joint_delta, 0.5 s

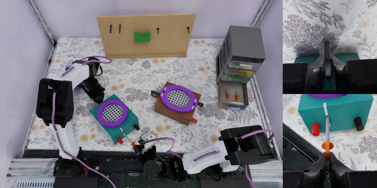R joints 98 89 29 30 54 34, 73 53 95, 72 63 -29, 61 -78 -16, 6. L joints -8 110 75 -55 -2 -49, 316 241 42, 1 3 -100, 66 -75 -2, 10. Camera -173 12 972, 50 2 -87, 1 -100 -2

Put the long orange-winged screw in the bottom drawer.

R501500500500502501494 L503496504517491498490
